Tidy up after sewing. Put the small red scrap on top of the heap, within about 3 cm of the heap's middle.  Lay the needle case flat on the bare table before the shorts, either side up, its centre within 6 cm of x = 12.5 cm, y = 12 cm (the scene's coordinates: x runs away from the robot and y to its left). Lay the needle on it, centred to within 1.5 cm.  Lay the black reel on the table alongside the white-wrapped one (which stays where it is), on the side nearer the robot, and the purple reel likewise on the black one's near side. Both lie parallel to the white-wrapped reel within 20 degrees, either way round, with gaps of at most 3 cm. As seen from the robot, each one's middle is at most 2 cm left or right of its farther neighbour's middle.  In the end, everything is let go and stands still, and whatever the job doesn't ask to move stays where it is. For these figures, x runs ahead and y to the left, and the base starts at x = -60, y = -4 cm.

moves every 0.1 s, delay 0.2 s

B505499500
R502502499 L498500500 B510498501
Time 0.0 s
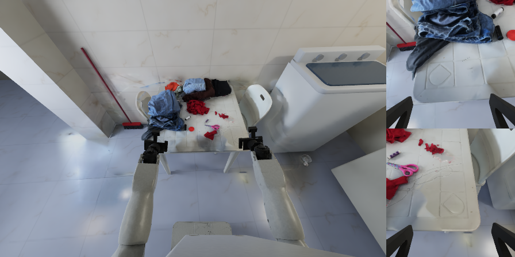C554 R584685361505562578600490502089e577656211 L442687359492562578599515498089e450655208 E500553

R502502499 L498501500 B515496501
R502501499 B518495500
L498500500 B519494500
B519494500
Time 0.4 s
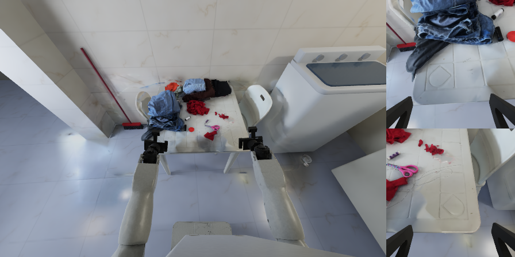C554 R585685363505562578600490502089e577656212 L442687360492562578599515498089e450655209 E500553

B519494501
B520494501
B520494501
B520494501
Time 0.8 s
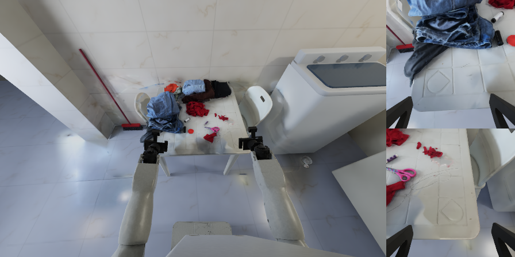C554 R590684367505562578600490501089e582655216 L448686365493562578599515497089e455655214 E500553

B520494501
B519494501
B519494501
B519494501
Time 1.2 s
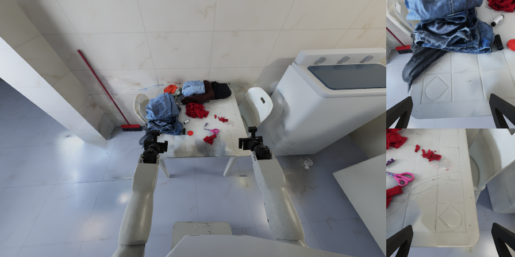C554 R585682365504562578599490503089e578653214 L442684361492562578599515499089e451653210 E500553

B519494501
B520494501
B520494500
B520494500
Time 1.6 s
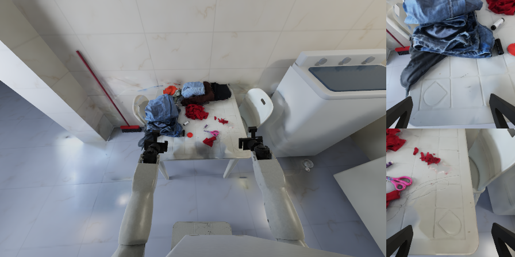C553 R587679368505562578600490501089e579650217 L445682367493562578599515497089e452650215 E500553

B520494501
B520494501
B519494501
B519494501
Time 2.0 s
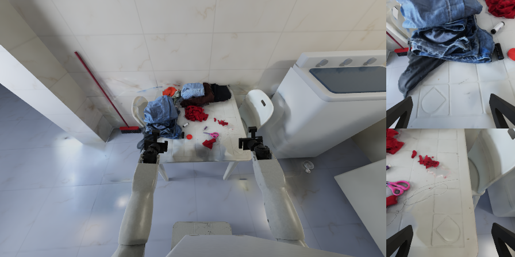C554 R587681365504562578599490502089e581652214 L445684362492562578599515499089e454652211 E500553

B519494501
B519494501
B520494501
B520494501
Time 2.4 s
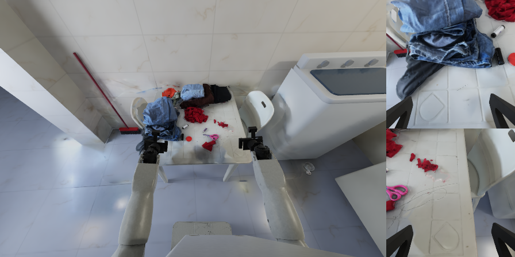C553 R586674367503562578599490503089e581645216 L443676362491562578599515500089e454645211 E500553

B520494501
B520494501
B519494501
B519493500
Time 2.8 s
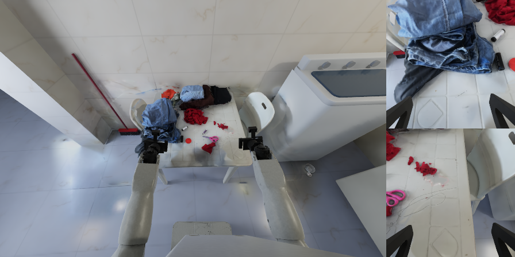C554 R585681364504562578599490502089e578652213 L442683361492562578599515498089e452651210 E500553

B519493501
B520494501
B520494501
B520494501
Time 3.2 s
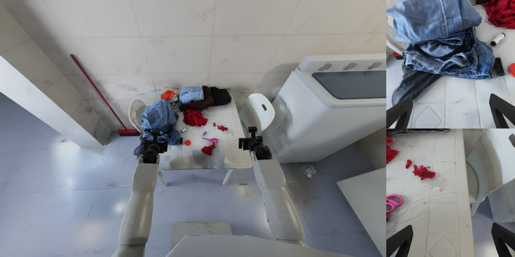C553 R585683367503562578599490503089e580654216 L442685362491562578599515500089e453654211 E500553

B520494501
B520494501
B519494501
B519494501
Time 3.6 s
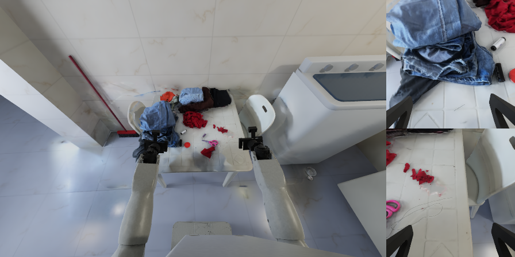C554 R581683367504562578599490502089e574653216 L438685363492562578599515499089e447653212 E500553

B519494501
B519494501
B520494501
B520494501
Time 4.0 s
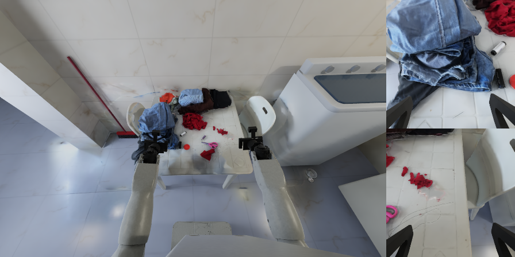C553 R583680367504562578599490503089e578651216 L441682362491562578599515499089e451650211 E500553

B520494501
B520494501
B520494500
B519494501
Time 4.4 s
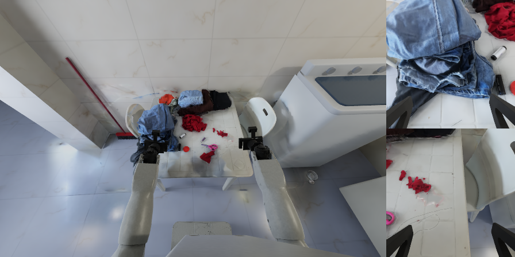C554 R583682363505562578600490502089e575653212 L440684361492562578599515498089e448653209 E500553

B519494501
B519493501
B519493501
B520493501
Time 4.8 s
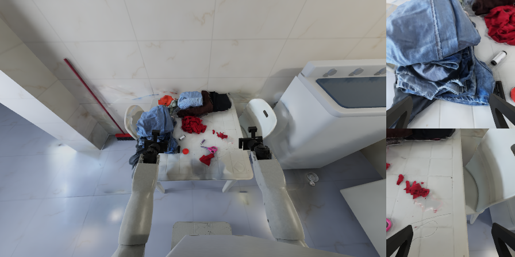C553 R582684370504562578599490503089e576655218 L439687366492562578599515499089e449655215 E500553

B520494501
B520494501
B520494501
B520494500
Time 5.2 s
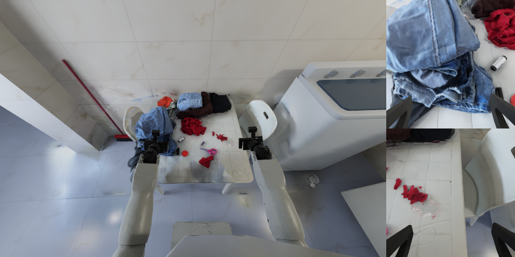C554 R586682363505562578599490502089e579653212 L443684360492562578599515498089e452652209 E500553

B519494500
B519494501
B519494501
B519494501
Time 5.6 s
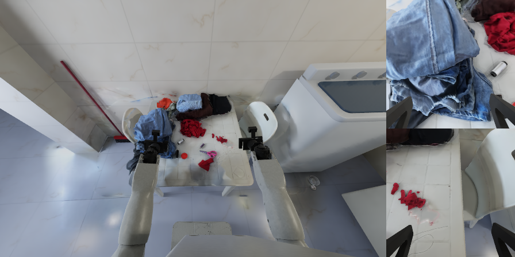C554 R591684360504562578599490503089e585655209 L448687356492562578599515499089e458655205 E500553

B520494501
B520494501
B520494501
B520494501
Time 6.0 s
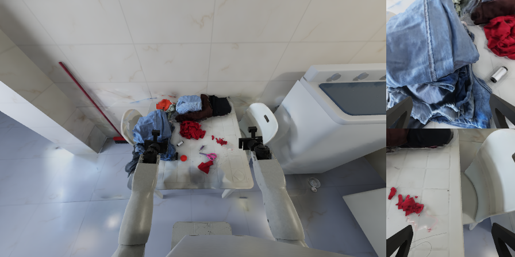C554 R585681364504562578599490502089e578652213 L442684361492562578599515498089e451652210 E500553

B519494501
B519494501
B519494501
B520494501
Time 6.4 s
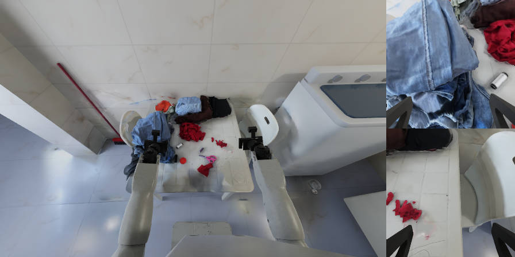C553 R583681366504562578599490503089e577651215 L440683361491562578599515499089e450651210 E500553

B520494501
B520494501
B520494501
B519494501
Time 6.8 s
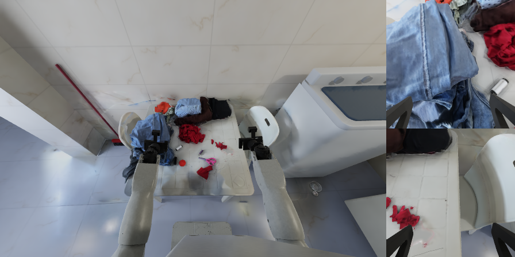C553 R582685367504562578599490503089e577656216 L440687362491562578599515499089e450655211 E500553

B519493501
B519493500
B519493500
B520494501
